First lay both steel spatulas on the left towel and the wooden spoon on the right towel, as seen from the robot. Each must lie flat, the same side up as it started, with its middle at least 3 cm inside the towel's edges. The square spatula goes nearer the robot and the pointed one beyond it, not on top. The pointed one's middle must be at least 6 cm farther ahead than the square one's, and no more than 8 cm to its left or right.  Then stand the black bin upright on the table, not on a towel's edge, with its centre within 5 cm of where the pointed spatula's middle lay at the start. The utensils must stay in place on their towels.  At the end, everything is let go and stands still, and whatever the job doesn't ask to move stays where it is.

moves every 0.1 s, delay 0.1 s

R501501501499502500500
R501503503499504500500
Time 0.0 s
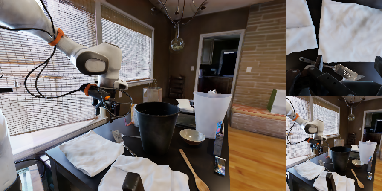C512 R450565400481597515415476546088e381457313

R503506506498508500500
R504509510497512500500
R507513515495518500494
R509517519494522501494
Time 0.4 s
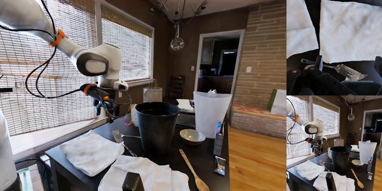C512 R450567401482597514421478557085e383456316

R511519521494525501491
R513519523494527501500
R514518525494528501492
R515517526494528501500
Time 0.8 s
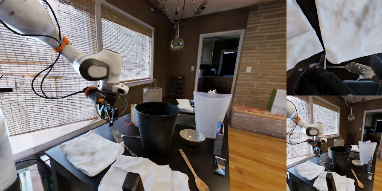C512 R452573406486598511437482576076e386456322

R515517526495528501493
R515517526495528501500
R515518526495528501494
R514518527495528501500
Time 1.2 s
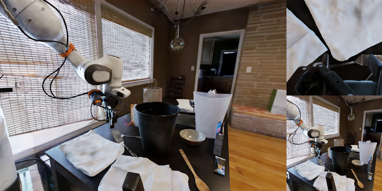C512 R454578411488599510457486589070e390455329

R515518527495528501493
R515518526495528501500
R516518525495528500493
R516519525495528500500
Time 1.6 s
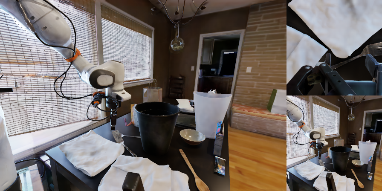C512 R457583417489599509483489598063e395456336

R517519524495528499494
R517519524494528499500
R517519524495527498493
R517519525495527498500
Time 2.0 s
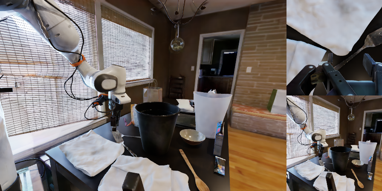C512 R459588423492599507511494599056e401457343

R516519525495527498493
R515519526496528498500
R515520526496528498493
R514520527496527498500
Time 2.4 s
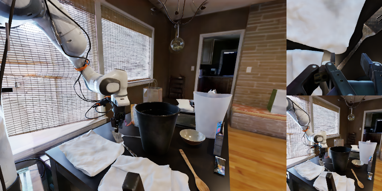C512 R463594429495600504541498591047e406460350

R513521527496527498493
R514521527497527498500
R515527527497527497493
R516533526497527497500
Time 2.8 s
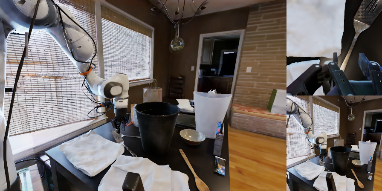C512 R465599434497600503561500579041e411463356

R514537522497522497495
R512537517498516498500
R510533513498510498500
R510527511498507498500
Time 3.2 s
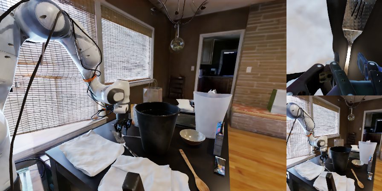C512 R467611438498600501575501566036e415469364

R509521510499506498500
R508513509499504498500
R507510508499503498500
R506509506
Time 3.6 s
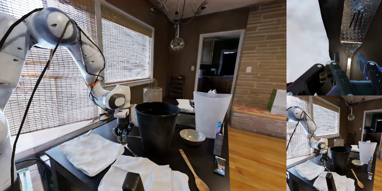C512 R467615439498600500577501564036e418471368

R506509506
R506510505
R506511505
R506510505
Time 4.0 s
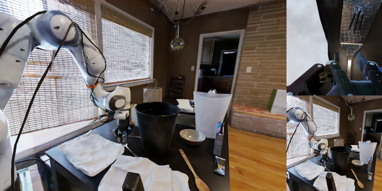C512 R467618439498600500577501563036e418473369

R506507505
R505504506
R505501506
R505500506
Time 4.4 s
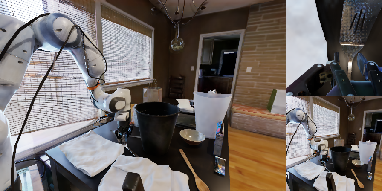C512 R467620439498600500578501563036e419473370

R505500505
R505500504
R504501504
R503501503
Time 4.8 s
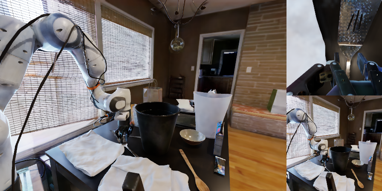C512 R468619440500600500578500563036e419474371

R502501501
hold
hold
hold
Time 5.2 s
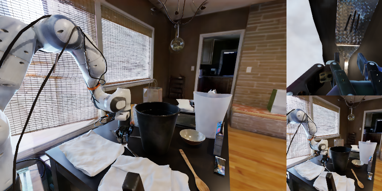C512 R469620440500600500578500563036e419474371

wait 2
R504499496498499498500
R509499492496499496500
R516503486492499494500
R519507483490500493500
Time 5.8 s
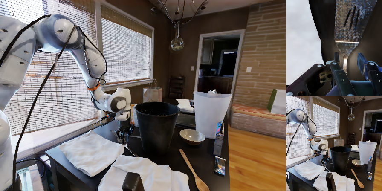C512 R472620439504600497577499563036e419475372

R515512485491500495500
R510517490494500497500
R505518494496500499500
R503518496
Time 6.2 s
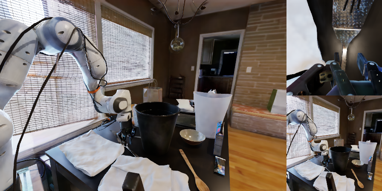C512 R475623435508599490577500564036e418476375

R502514499
R502510500
R502506501
R501503501
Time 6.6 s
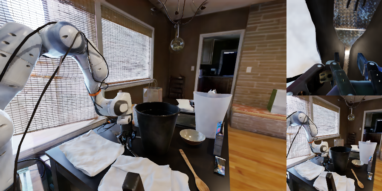C512 R476627434508599489577501564036e419478377

R501502501
hold
R500501501501500500464
R500501501501500500464
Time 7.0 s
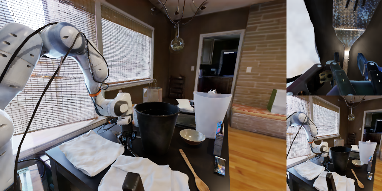C512 R476627434509599489577500564029e419479377

R497492500500500500467
R493483498500500500476
R487465496500500500485
R481449493500501500491
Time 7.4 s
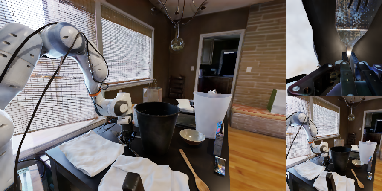C512 R476626435509599490577499564010e418477376

R476435488499501501491
R473428484499501501491
R477444483
R482464483
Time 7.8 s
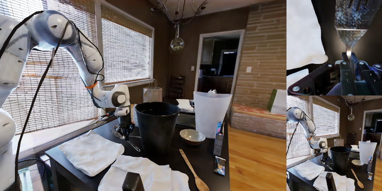C512 R472610436510599490577499563010e413471370

R486482483
R490493485
R492496487
R493495489
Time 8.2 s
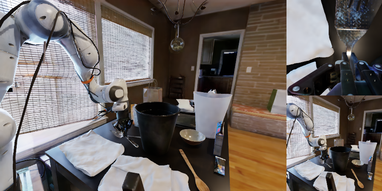C512 R470607434509599490578499563010e411467366

R494494491
R495493494
R497494497
R498497499
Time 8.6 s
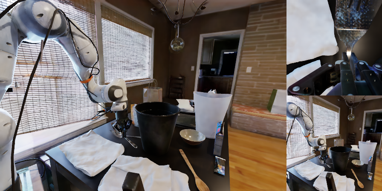C512 R469605432509599489578500563010e410467364

hold
hold
R501502501
R502502501
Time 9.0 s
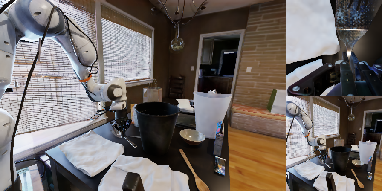C512 R468605432509599489577500563010e409466363

R502502502
R502502502
R502502502
R502502502
R502502502
R493502499500498500491
R485501497500497500491
R471501494500495500491
R459499490501493500491
R457496489502493500491
R453493487503493500491
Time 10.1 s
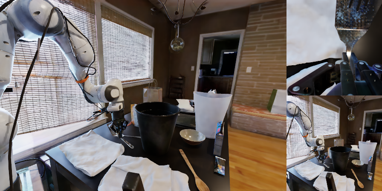C512 R460607431509599487574502567010e407465362

R452491485503493500491
R451491485503492500491
R449491484503492500491
R448492484503492500491
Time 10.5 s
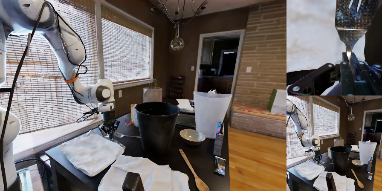C512 R447606427510599488569502573010e403462357

R449492484503492500491
R449494484503492500491
R450496484503492500491
R454498485503492500491
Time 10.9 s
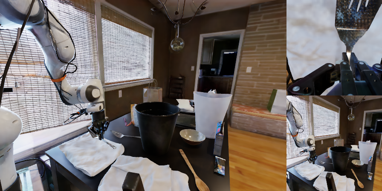C512 R433606424510599489562502578010e398459352

R459509486503493500491
R466516489503495500491
R474519491503496500491
R483521494503497500491
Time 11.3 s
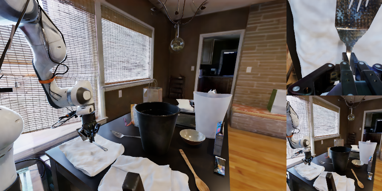C512 R422609420511599490558502582010e396458350

R490522498
R493523500
R495521502
R496518502
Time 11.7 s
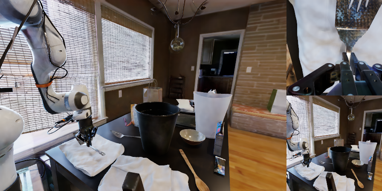C512 R420615419512599491556501583010e397459354

R498515502
R499513503
R500512504
R500512504
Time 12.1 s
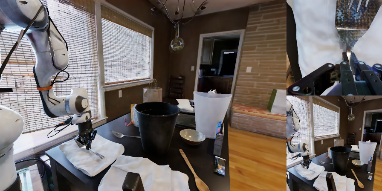C512 R419618418512599491556501583010e398461357

R500511505
R500508505501500500522
R500505506501500500522
R500503507502500500522
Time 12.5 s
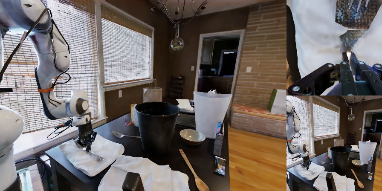C512 R419621418512599491556501583019e398462359

R500502506502500501513
R500503505501500501505
R500503504
R500503503
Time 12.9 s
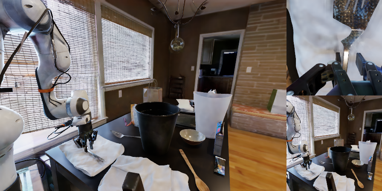C512 R420621419512599492556500583032e399462360

R500502502
hold
hold
hold
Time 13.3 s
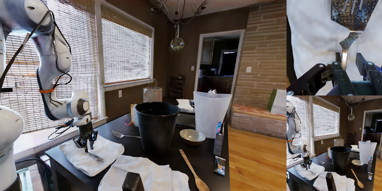C512 R420621420512599492556500583032e399462361

hold
hold
hold
hold
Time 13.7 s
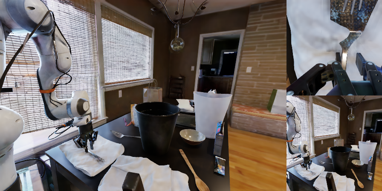C512 R420621420511599492557501582032e399462361

hold
R498487500
R497476501
R497455505
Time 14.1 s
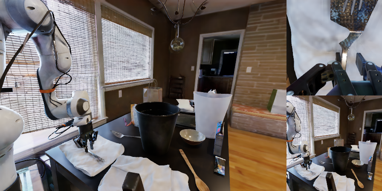C512 R419621420510599492556501583032e398462358

R498436507500498499500
R511432519500495499500
R523435528500492500500
R531456531500491501500
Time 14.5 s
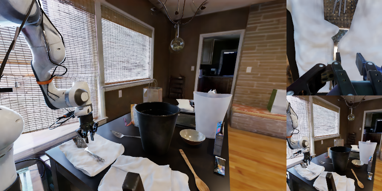C512 R422602428511599495552499585032e396458350

R535477532499490501500
R537495531498490501500
R527504522497493501500
R527508524497494501500
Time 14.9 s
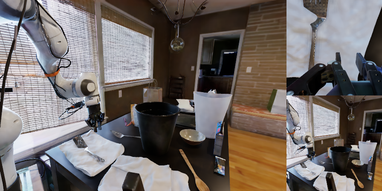C512 R431597436510599498544498590032e397459350

R529509527497493501500
R533508532497492501500
R528507525497494501500
R529508526497494501500
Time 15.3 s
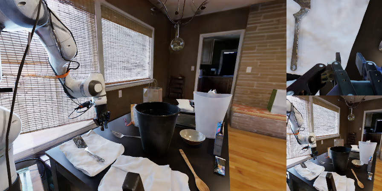C512 R440599445510600498537498593032e401462358

R530508528497493501500
R533507532498492502500
R527506525497494501500
R529506526497493501500
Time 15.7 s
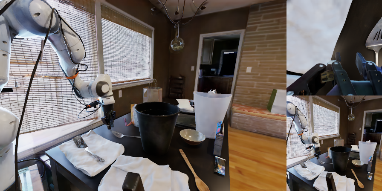C512 R447601452509600499530498595032e404465365

R530507529497493501500
R533506533498492502500
R526506526498494501500
R527511527498494501500
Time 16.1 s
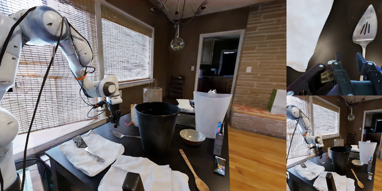C512 R456602460508600500523498597032e408470371

R527515528498493501500
R528518530498492502500
R525524526498494502500
R519528520498496502500
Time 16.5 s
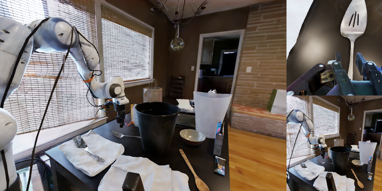C512 R464606467508600501515498599032e413476377

R513528514498497501500
R508525511
R506519510
R505512509
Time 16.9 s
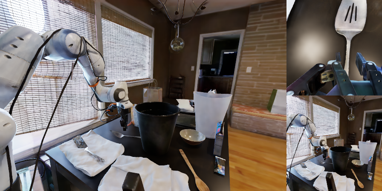C512 R467614469507600499513500599032e416482382

R504509507
R504508506
R503509505
R503510504
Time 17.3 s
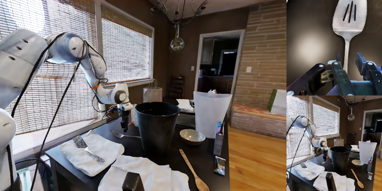C512 R467617470507600499513500599032e417484384

R502511504
R502509504
R502506504
R502503504
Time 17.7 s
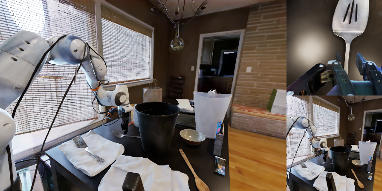C512 R467619470507600499513500599032e418485385

R502501503
R502500503
R502500503
hold
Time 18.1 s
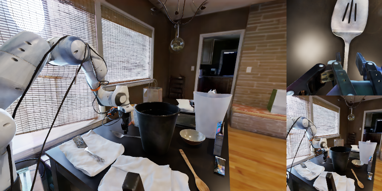C512 R468619470507600500513499599032e418486385

hold
hold
hold
hold
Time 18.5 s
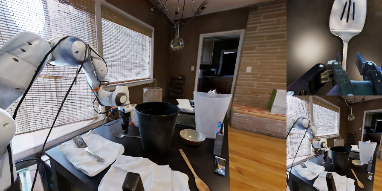C512 R468620471507600500513499599032e418487386

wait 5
R501508498
R503516498
R503521498
R504523500
R504519502
R504514503
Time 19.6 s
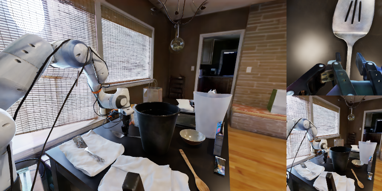C512 R468626469506600498513501599032e419489387

R503508504
R503504504
R503502503
R502502503
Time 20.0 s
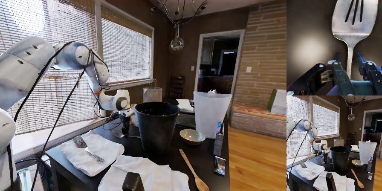C512 R469627470506600499513501599032e420490388

R502502502501499500469
R501502501500499500469
R500492499500499500471
R498483496500500500480
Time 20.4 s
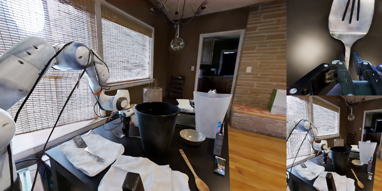C512 R469627471507600500513499599012e420490388

R494465492499500500489
R491447488499500500489
R484434480499500500490
R478428472
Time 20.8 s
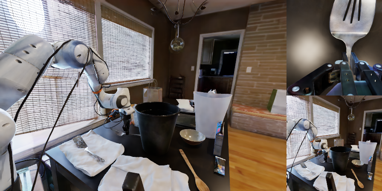C512 R470619472508600501513498599012e418487385

R477445472
R480464474
R484481478
R488491482
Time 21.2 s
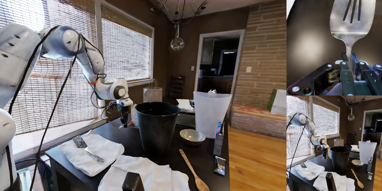C512 R467607469508600501513498599012e415478379

R490494485
R493493489
R495492493
R498493497
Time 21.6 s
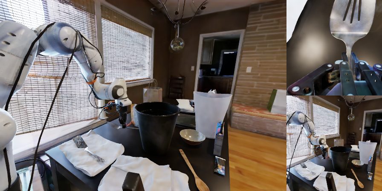C512 R464607465507600499512500599011e413477378

R499496499
hold
R501502501
R501503502
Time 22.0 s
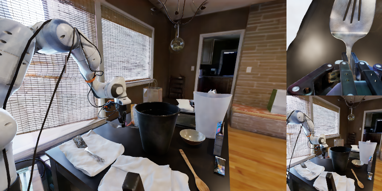C512 R464605464507600499513500599011e413475377

R501502502
R501502503
R501502503
R501502503
R501502503
R501502503
R495502496500503500490
R489501489500506500490
R479500478500511500490
R471498468500514500490
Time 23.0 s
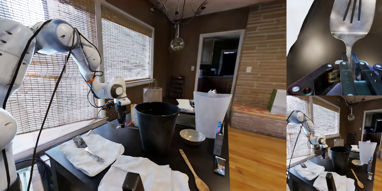C512 R461607462506600497519501598011e411474376

R471494466501514500490
R468491463502515500490
R467489460503516499490
R467489459503517499490
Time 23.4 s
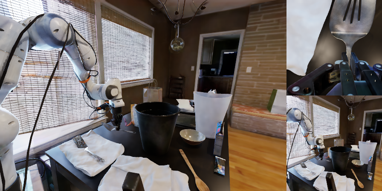C512 R454607455506600496532502595011e408471372

R465491457502517499490
R464493456502517499490
R466495459502516499490
R470506462503514498490
